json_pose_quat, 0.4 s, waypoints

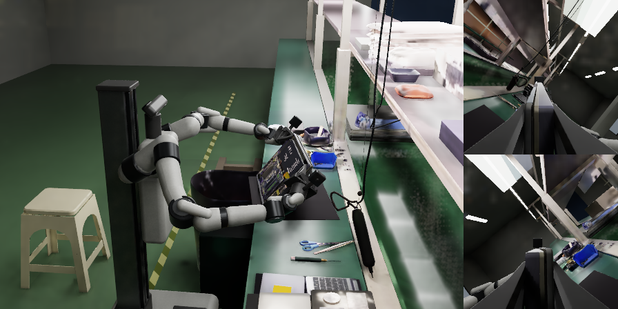R 598 -94 182, 24 87 43, 77 10 -64, 23. L 551 244 188, 42 -84 35, -77 -12 63, 22. Base. Camera 537 -1744 832, -11 93 -34, 99 12 0
{"right": {"position": [0.598, -0.094, 0.182], "rotation": [0.728, -0.518, -0.138, -0.428], "gripper": 0.023}, "left": {"position": [0.551, 0.244, 0.188], "rotation": [0.654, 0.561, -0.106, 0.496], "gripper": 0.022}, "base": [0.000, 0.000, 0.000]}

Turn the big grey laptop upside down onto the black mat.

{"right": {"position": [0.594, -0.084, 0.186], "rotation": [0.732, -0.519, -0.143, -0.418], "gripper": 0.038}, "left": {"position": [0.548, 0.237, 0.188], "rotation": [0.657, 0.562, -0.111, 0.490], "gripper": 0.038}, "base": [0.000, 0.000, -0.001]}
